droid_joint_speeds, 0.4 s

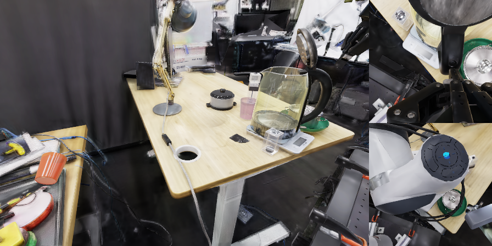R joints -36 -36 -4 -161 19 130 99, 313 -184 275, 27 15 -95, 49 -87 0, 0. Camera 216 525 388, 65 -58 -49, -67 -74 -1

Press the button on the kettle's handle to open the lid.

[-0.05, -0.08, -0.03, 0.04, -0.05, -0.13, -0.01, 0.54]
